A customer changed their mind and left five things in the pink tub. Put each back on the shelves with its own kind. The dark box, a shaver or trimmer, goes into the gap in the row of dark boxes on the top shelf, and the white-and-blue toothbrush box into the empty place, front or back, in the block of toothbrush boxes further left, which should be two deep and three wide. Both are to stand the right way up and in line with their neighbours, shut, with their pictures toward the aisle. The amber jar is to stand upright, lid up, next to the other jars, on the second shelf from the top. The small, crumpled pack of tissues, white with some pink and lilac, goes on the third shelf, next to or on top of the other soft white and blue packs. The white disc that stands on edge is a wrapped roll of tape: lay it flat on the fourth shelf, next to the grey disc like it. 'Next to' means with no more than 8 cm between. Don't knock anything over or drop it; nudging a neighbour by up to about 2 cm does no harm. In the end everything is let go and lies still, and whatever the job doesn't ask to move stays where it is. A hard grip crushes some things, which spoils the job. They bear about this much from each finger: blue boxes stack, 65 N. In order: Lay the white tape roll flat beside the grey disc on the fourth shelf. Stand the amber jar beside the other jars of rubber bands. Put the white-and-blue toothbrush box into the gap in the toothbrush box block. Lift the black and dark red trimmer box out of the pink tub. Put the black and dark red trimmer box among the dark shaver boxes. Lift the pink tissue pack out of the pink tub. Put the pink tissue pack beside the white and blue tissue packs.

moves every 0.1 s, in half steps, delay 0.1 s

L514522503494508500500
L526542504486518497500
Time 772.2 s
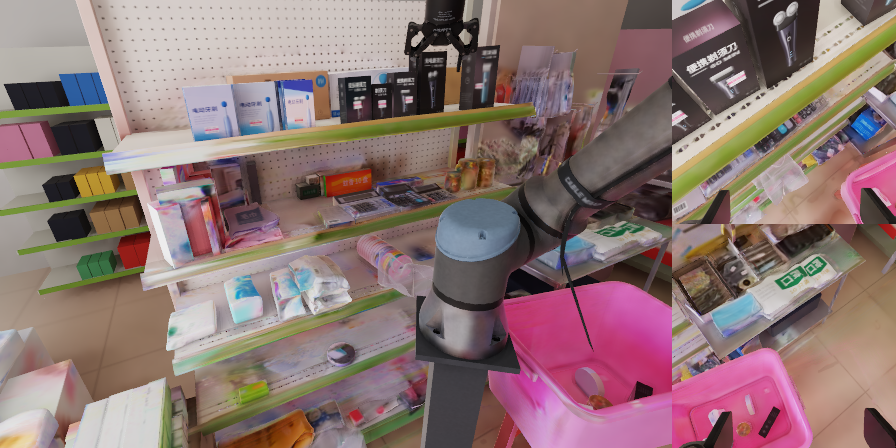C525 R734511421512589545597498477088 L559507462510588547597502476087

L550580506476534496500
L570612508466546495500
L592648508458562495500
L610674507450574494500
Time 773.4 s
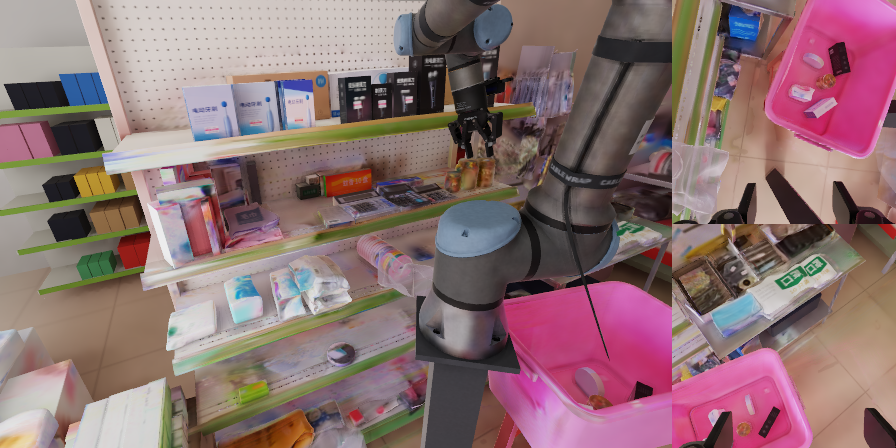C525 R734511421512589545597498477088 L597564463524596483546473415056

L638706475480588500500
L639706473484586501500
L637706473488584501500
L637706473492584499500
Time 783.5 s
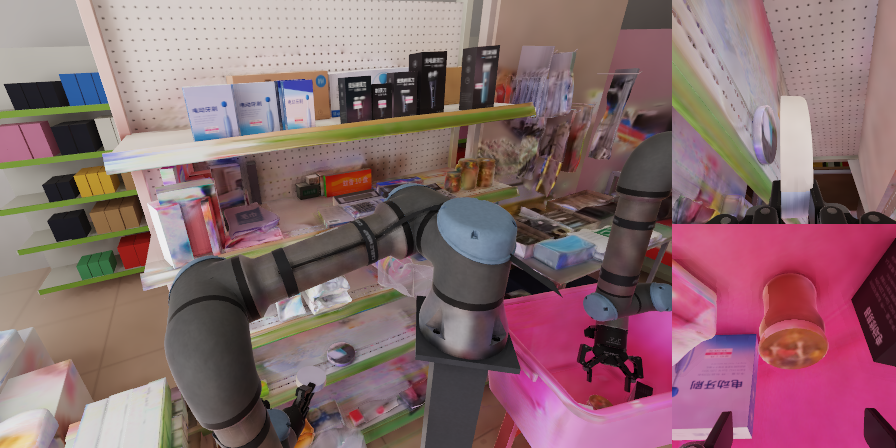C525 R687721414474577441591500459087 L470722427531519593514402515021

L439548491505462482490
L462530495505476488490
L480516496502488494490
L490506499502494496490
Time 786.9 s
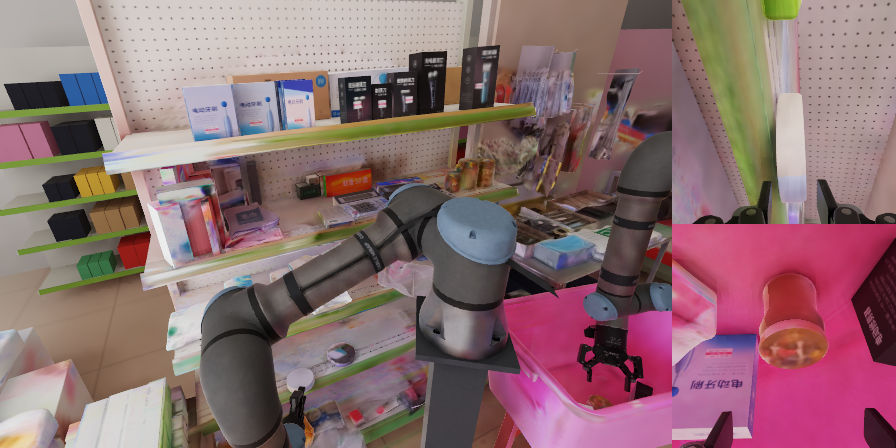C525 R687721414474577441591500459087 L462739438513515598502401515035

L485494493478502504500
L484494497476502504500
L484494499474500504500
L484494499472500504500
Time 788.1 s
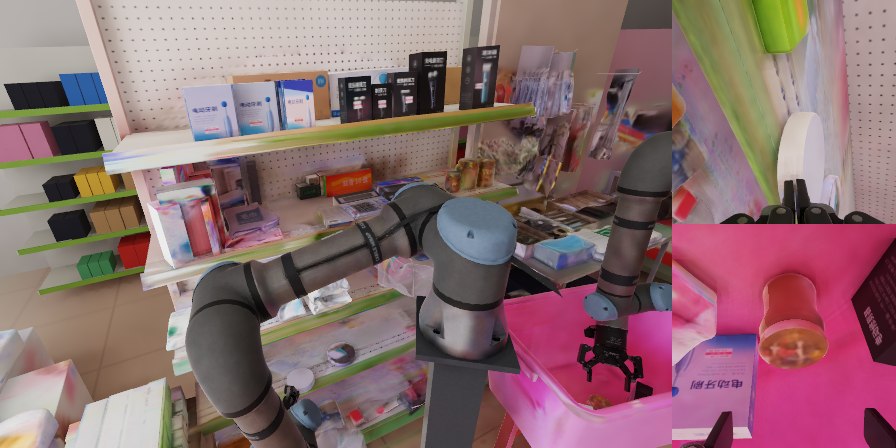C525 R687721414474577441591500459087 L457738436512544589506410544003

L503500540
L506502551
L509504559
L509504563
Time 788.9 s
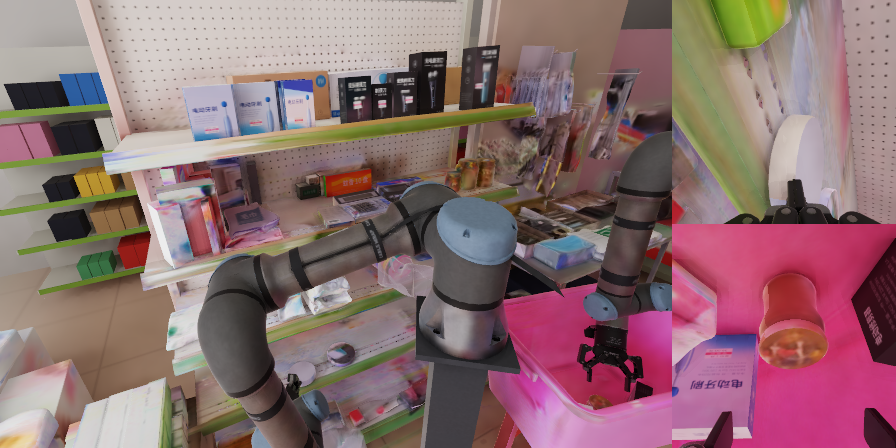C525 R687721414474577441591500459087 L458738448512545588506411545000

L506502547
L507502543
L505502533
L504502522
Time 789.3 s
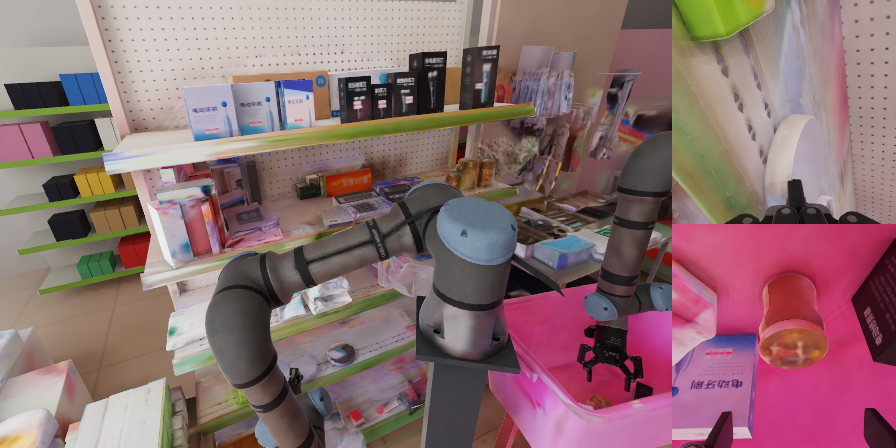C525 R687721414474577441591500459087 L459738453512545588506411545000

L500496502
L497490486
L495480463
L492470445
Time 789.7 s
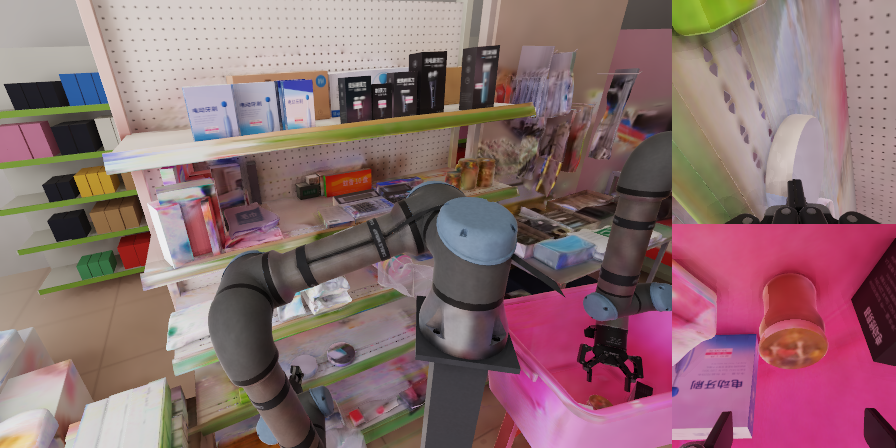C525 R687721414474577441591500459087 L459738454512545588506411545000

L488460425
L487454413
L487454415
L488458423
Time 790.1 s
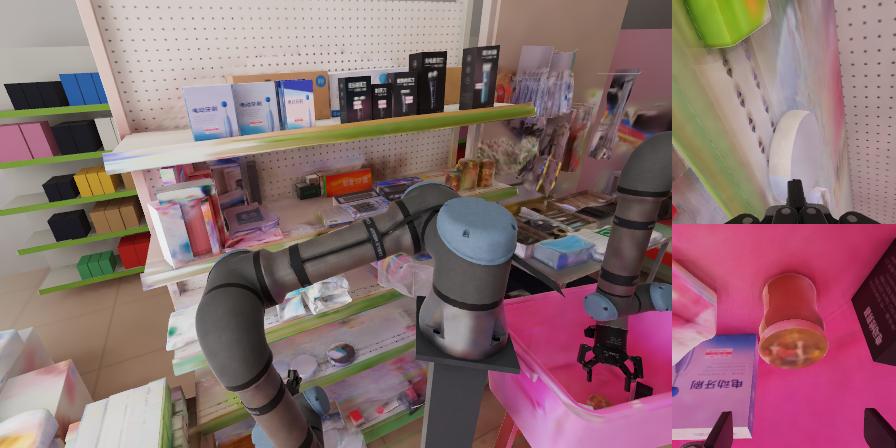C525 R687721414474577441591500459087 L458734446512545588506411545000

L493470443
L495480463
L498488480
L497494490
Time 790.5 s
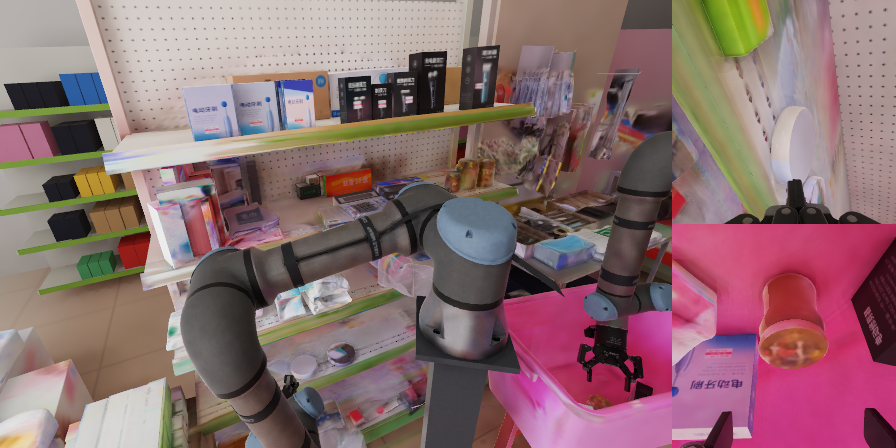C525 R687721414474577441591500459087 L457730439512545588506411545000

L498496496
L498498498
hold
hold
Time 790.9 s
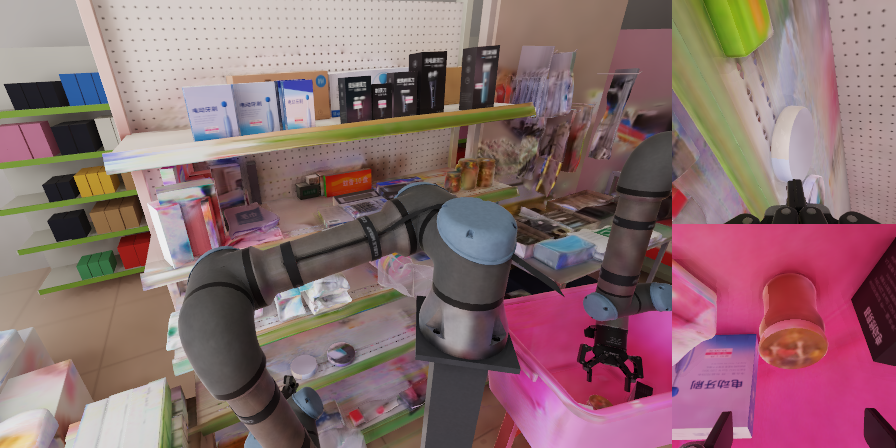C525 R687721414474577441591500459087 L457730438512545588506411545000

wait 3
R502526504
R502550506
R500580504
R498602500
R496606496
R495604494
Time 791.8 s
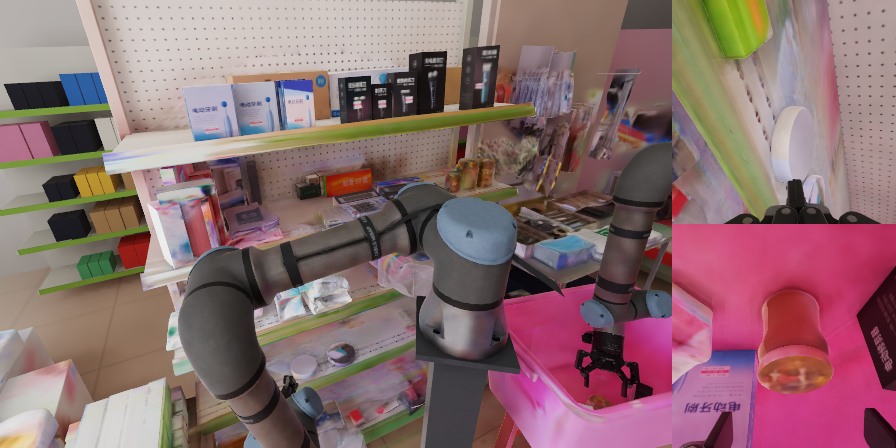C525 R687729414474577441591500459087 L457730438512545588506411545000

R495586494
R495572494
R497548494
R496530496
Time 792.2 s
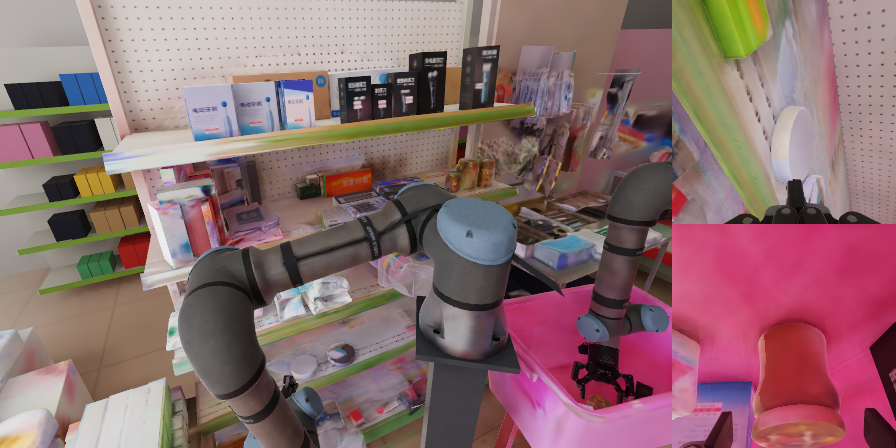C525 R686741413474577441591500459087 L457730438512545588506411545000

R498516498500500500460
R498508500500500500460
R498504500500500500460
hold
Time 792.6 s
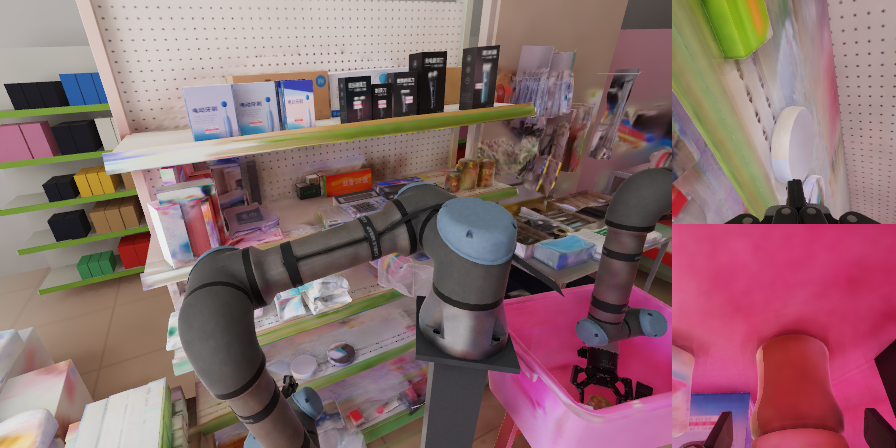C525 R686743413474577441591500459083 L457730438512545588506411545000

R498500500500500500460
R500498500500500500460
R500494502500500500460
R500494502500500500460
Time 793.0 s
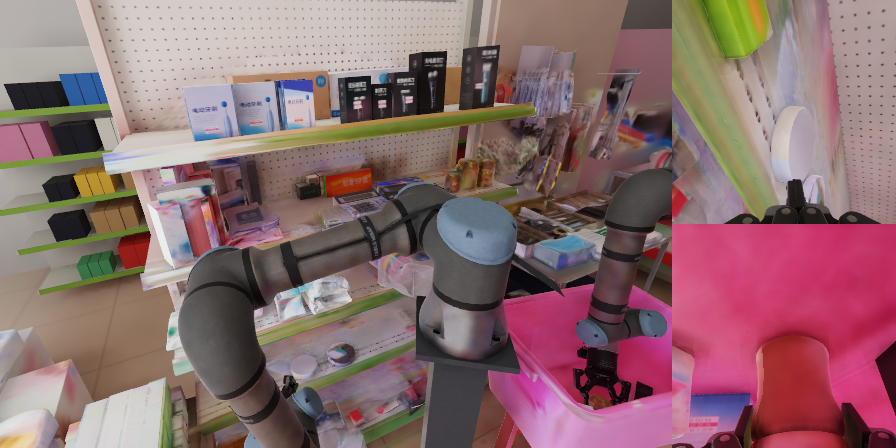C525 R686743413474577441591500459062 L457730438512545588506411545000

R500494502
R500494502
R500494502
R500496502
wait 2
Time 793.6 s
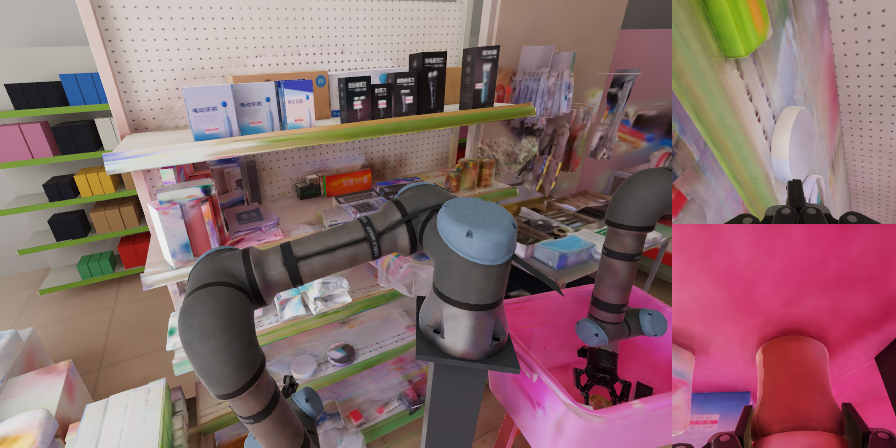C525 R686742413474577441591500459062 L457730438512545588506411545000

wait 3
R500480500
R500460500
R500424500
R500394500
R498350502
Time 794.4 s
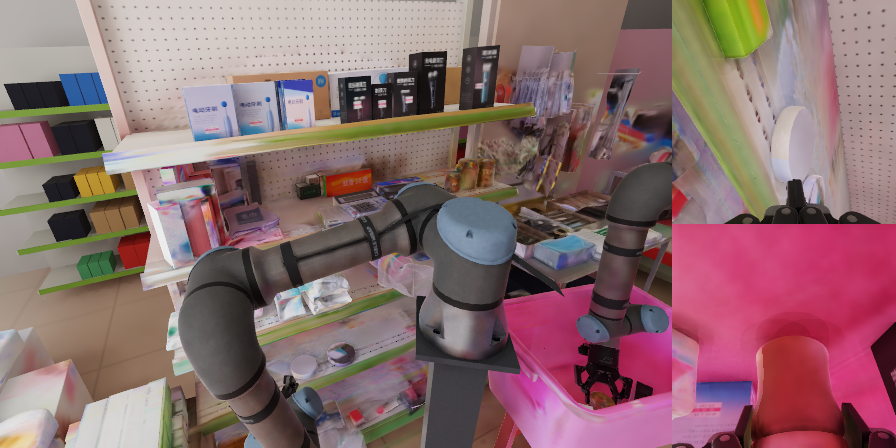C525 R686738413474576441591499459062 L457730438512545588506411545000

R496314502502500500490
R481288514511492507490
R466274527521484514490
R446276552536460527490
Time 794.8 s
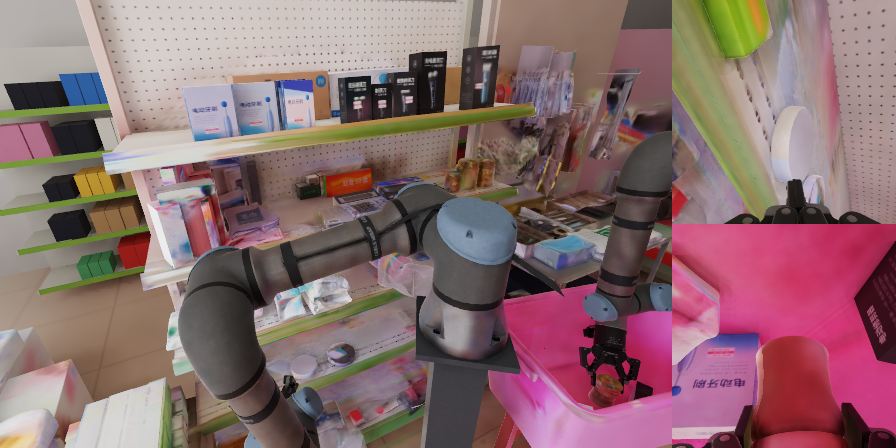C525 R686717414474577442592501460062 L457730438512545588506411545000

R430280574547440538490
R418292598560414547490
R408302615568392554490
R403312628576372556490
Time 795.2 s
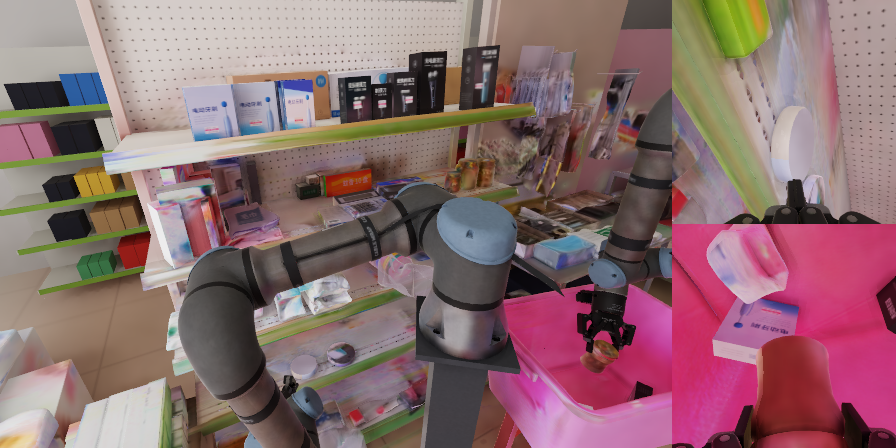C525 R678691422474583451597519483062 L457730438512545588506411545000

R398318638580356555490
R394322644582346549490
R394324648585340543490
R392322648585334535490
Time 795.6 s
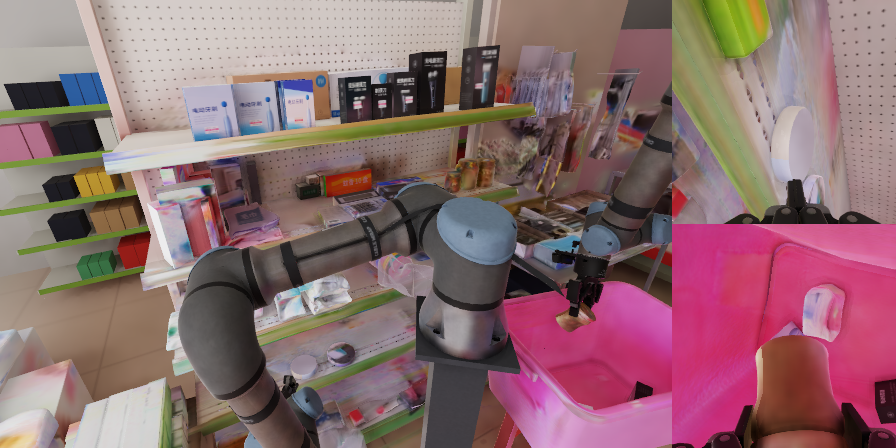C525 R666669439478591466582536545062 L457730438512545588506411545000

R392320648586332527490
R392318648585330517490
R392314646586330509490
R394312642587332497490
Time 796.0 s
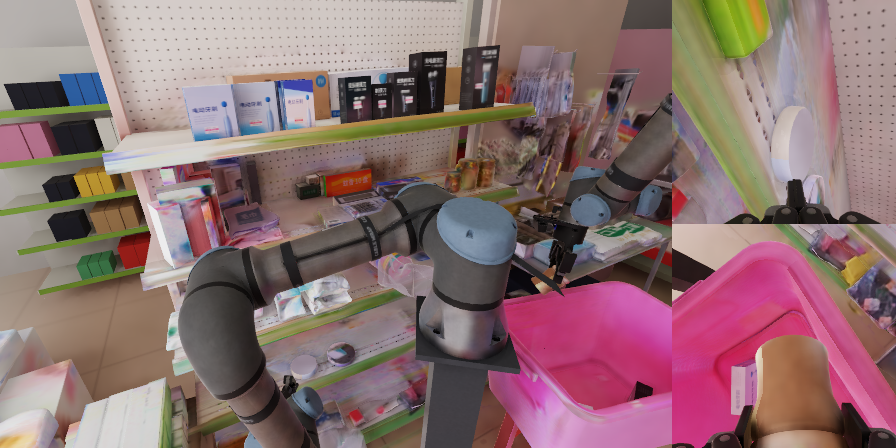C525 R653648456482598487527518595062 L457730438512545588506411545000

R394308640587334489490
R396306638586338479490
R394304638587342469490
R394306638586346457490
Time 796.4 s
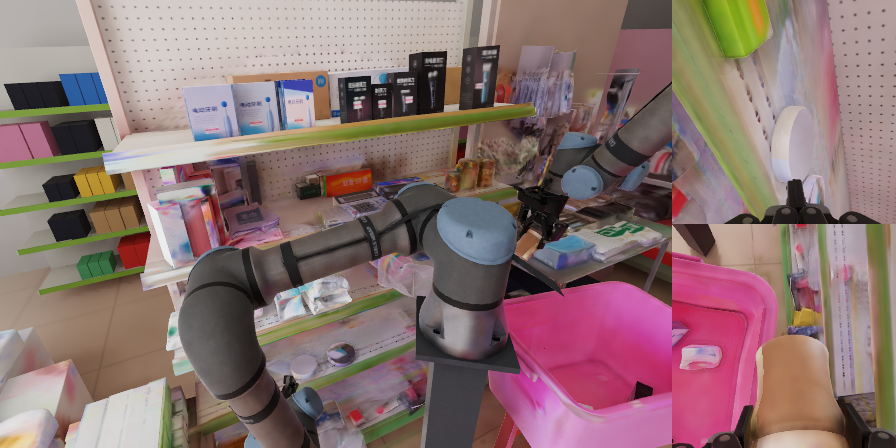C525 R641626473485598512459483590062 L457730438512545588506411545000

R394306638586352449490
R397322634583366443490
R399338630579378438490
R410368615569402441490
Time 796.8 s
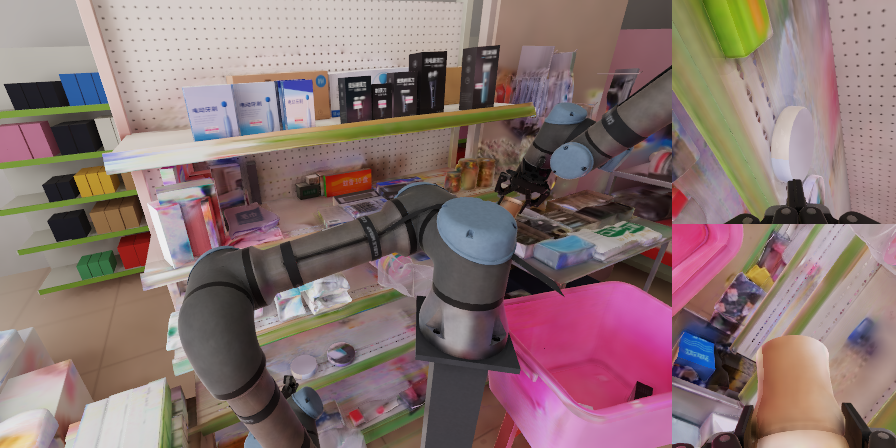C525 R629604489488592538412472539062 L457730438512545588506411545000

R421394602559420445490
R435426585546440454490
R446448572538454459490
R462468551526468472490
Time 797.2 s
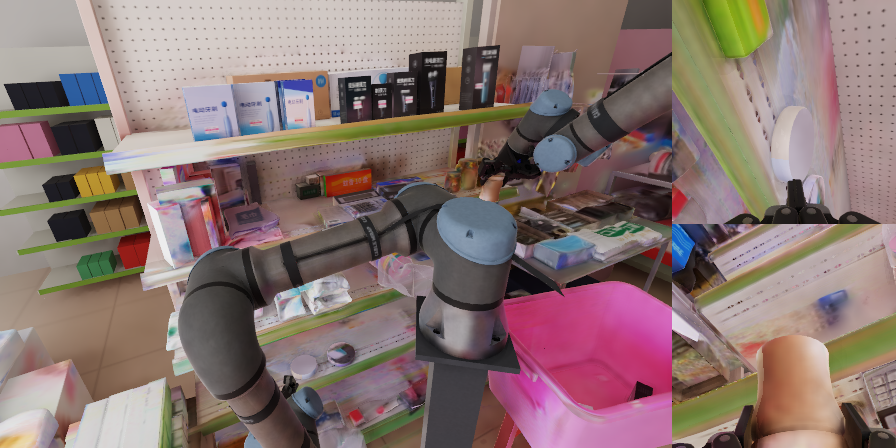C525 R619590502490582557401489499062 L457730438512545588506411545000

R475482534518480481490
R486492519509490489490
R493498509504496494490
R496500504
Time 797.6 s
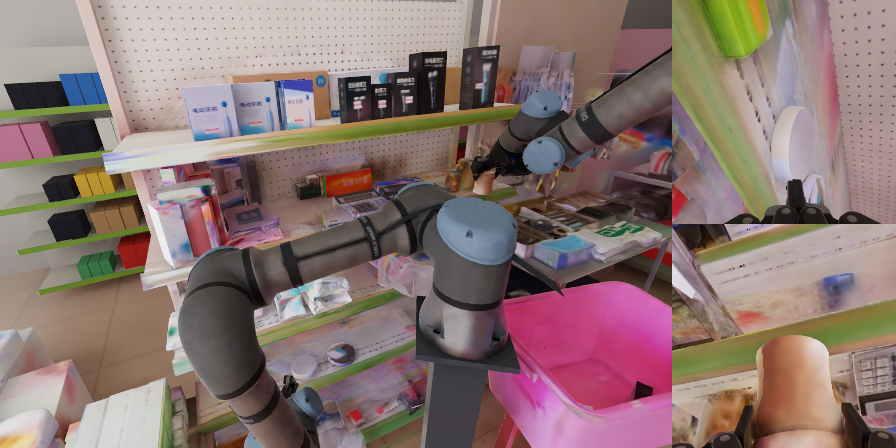C525 R616587507492577563401499488062 L457730438512545588506411545000

hold
hold
hold
hold
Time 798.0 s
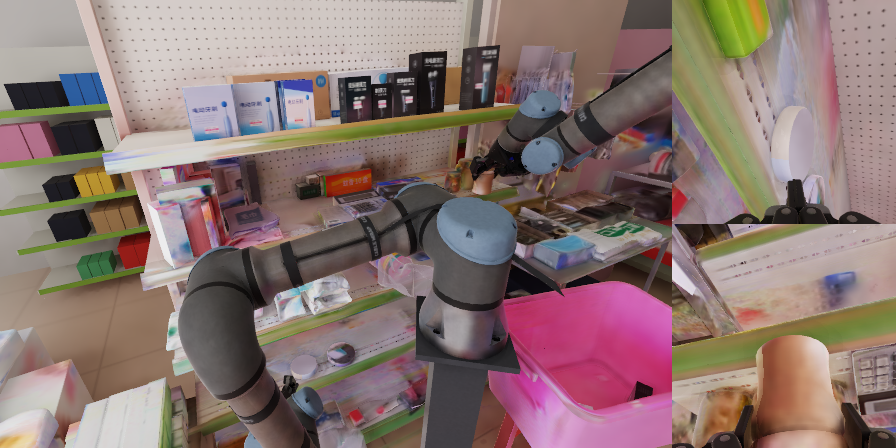C525 R615587507492577564401500488062 L457730438512545588506411545000

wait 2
R495508514
R488516529
R484516549
R481516565
R480512577
R479508583
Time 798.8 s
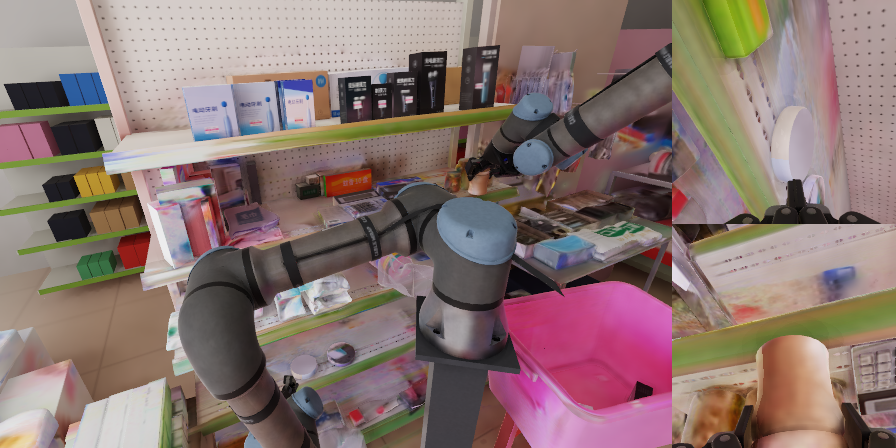C525 R613589513492577564401500488062 L457730438512545588506411545000

R482508577
R484512569
R490520549
R495526534
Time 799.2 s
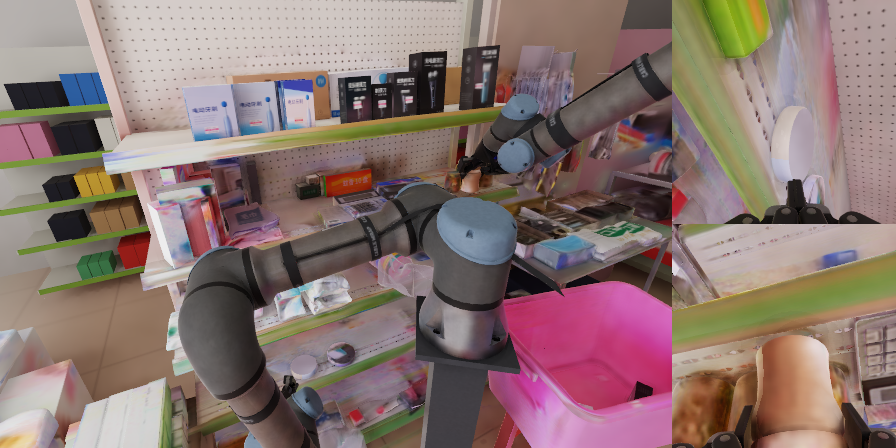C525 R610590521492577564401500488062 L457730438512545588506411545000

R498528520
R501528512
R501520508
R502514504
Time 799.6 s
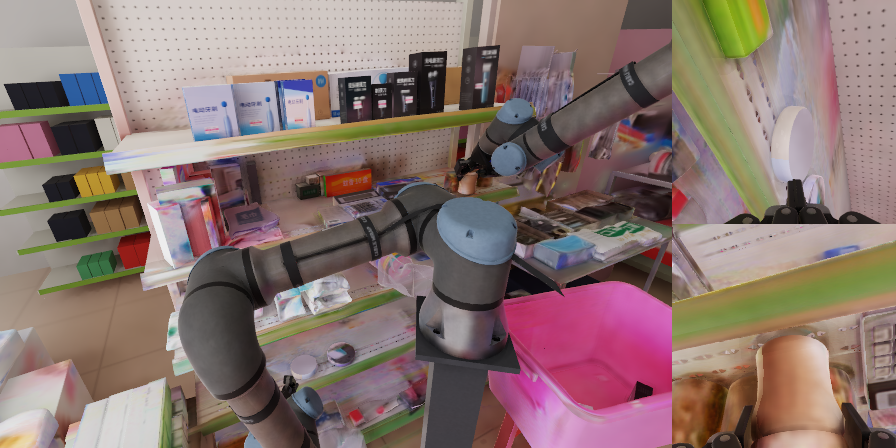C525 R610593524492577563401500488062 L457730438512545588506411545000

R504506502500498500515
R506502502500498500515
R506502500500498500515
R506502500500500500515
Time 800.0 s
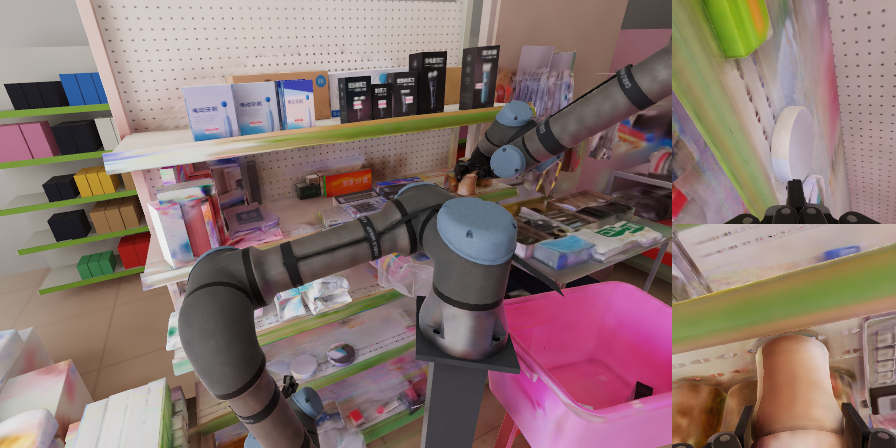C525 R610594525492577564401500487062 L457730438512545588506411545000

R507492493500500500515
R505484484
R506466472
R507450462
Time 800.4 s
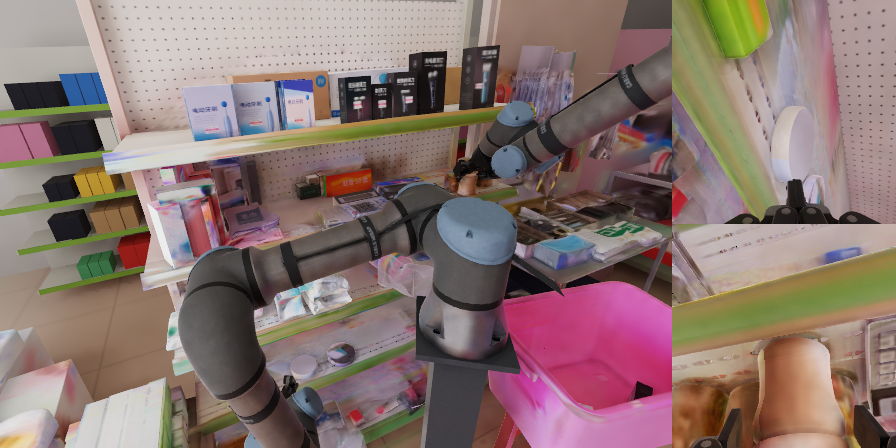C525 R610594524492577563401500487077 L457730438512545588506411545000

R508436449
R509426441
R509428441
R508434447
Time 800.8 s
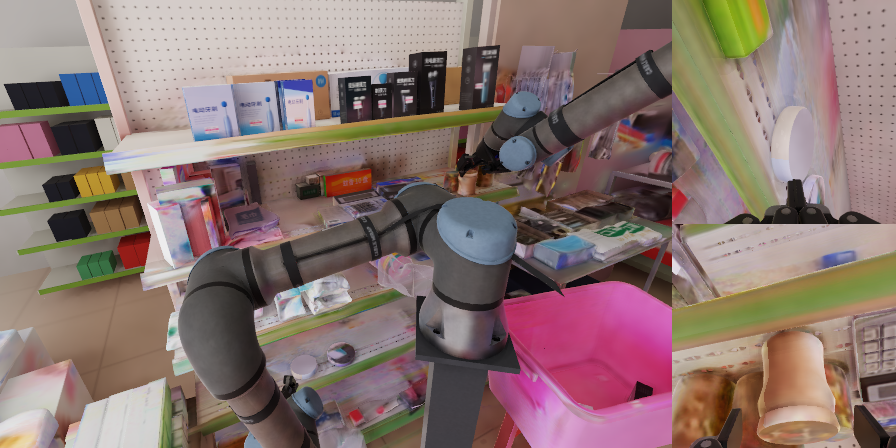C525 R611587519492577563401500487077 L457730438512545588506411545000

R507452460
R504468474
R503482484
R503490492
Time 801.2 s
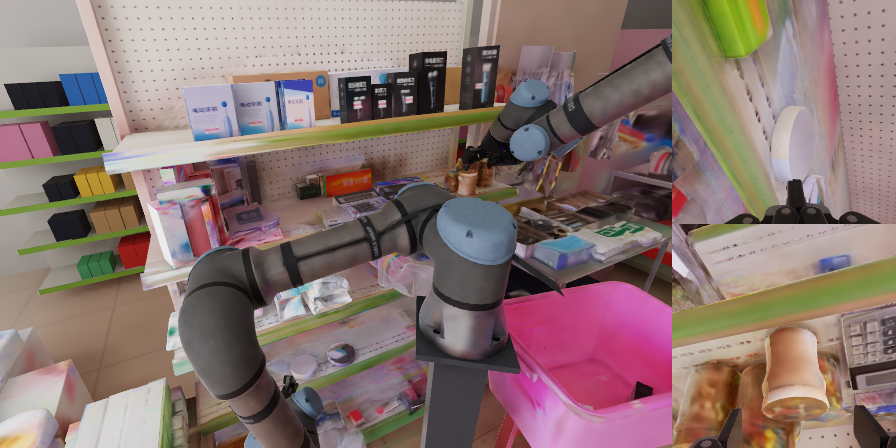C525 R612581514492577564401500487077 L457730438512545588506411545000

R502494496
R502496498
R502496498
hold
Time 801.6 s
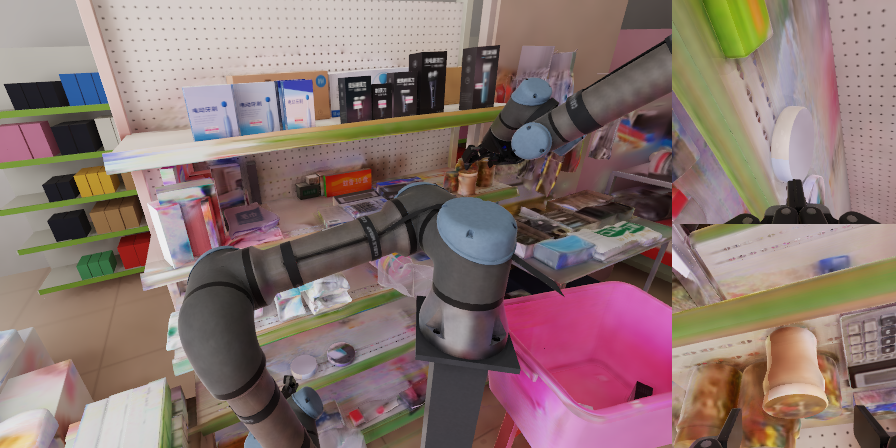C525 R612580513492577564401500487077 L457730438512545588506411545000

hold
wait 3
R522500500495510508500 L520486500491502485500
R546498498491520515500 L540472499484506471500
R589494493482540527500 L576448498470508451500
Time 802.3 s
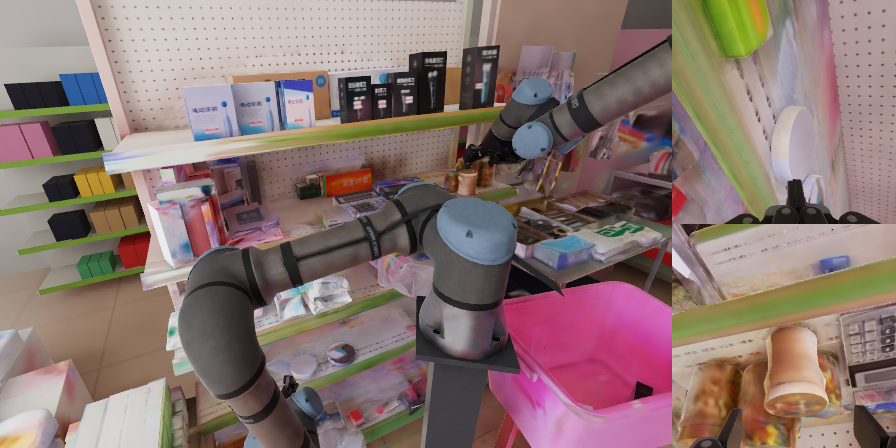C525 R613580513492577563401499488077 L457730438513546588505411546000

R625490490477554538500 L605426497459512436500
R664484485470576550500 L637402491442514425500
R692478482467590559500 L662382485431514418500
R713472477467606565500 L678366479418514419540
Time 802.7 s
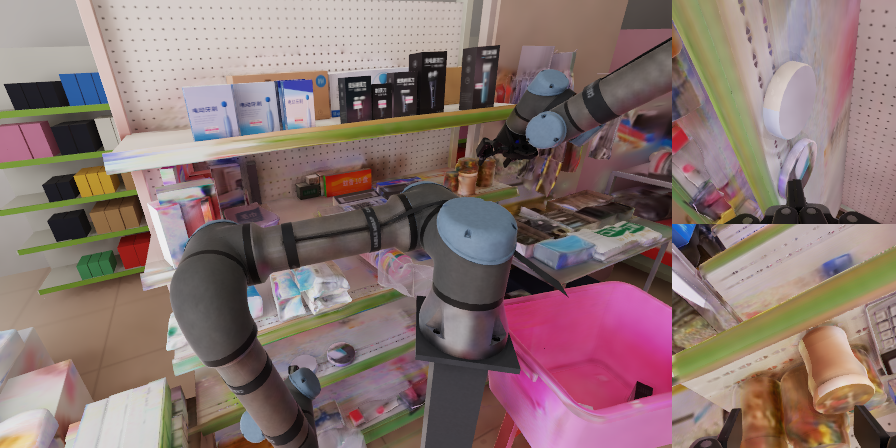C525 R628578511493582557403482514077 L470720438532555577484423562000

R723468474466614567500 L687356473412514423540
R727464469468622570500 L691352468407516434540
R730462467470626570500 L694350464406516442540
R730460463472630568500 L696350460407518454540
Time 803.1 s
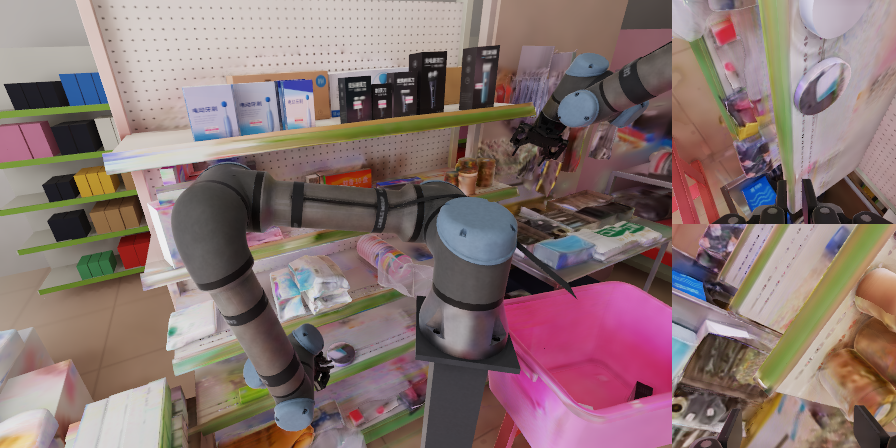C525 R652575509494587549424464554077 L490706435553564556470453583022

R728458459474634566500 L696352458407518464540
R724456456479634564500 L700358456410520475529
R720454456481634561500 L702362456413522483529
R700458456485624555500 L706372457417524489518
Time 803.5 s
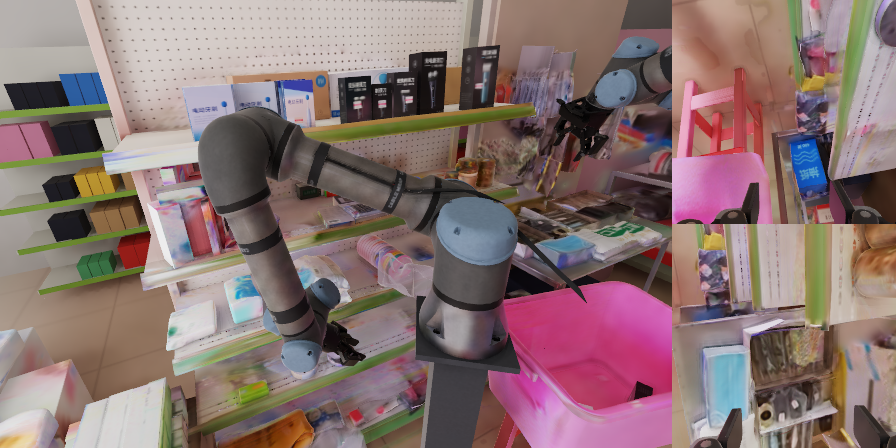C525 R679570505494590542475458587077 L513688431567570525472492596059

R684460459488614549500 L710380455422526494500
R654466462491596541500 L716392456428526500500
R631470469493582534500 L721404454434528503500
R592480477496558524500 L725418454441530505500
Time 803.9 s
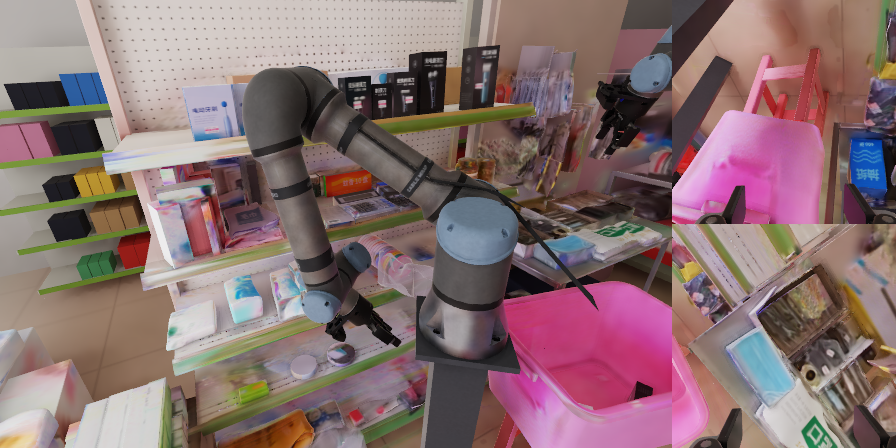C525 R703564499495592540532464588077 L541672426571570491484528595070

R559486485499538516500 L729428453449532508500
R533494491499520508500 L730442455461536507500
R516496495500510504500 L734452457471538508500
R508498497 L734466461484544505500
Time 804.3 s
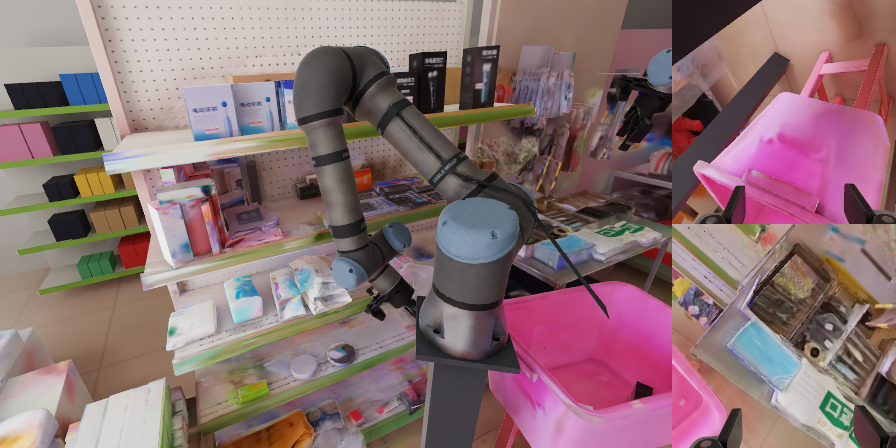C525 R710563498496592540547467582077 L569664421566568468495546588070

R504500498 L733478467494546502500
L729492471504550500500
L725504472510554499500
L715524474514556503500
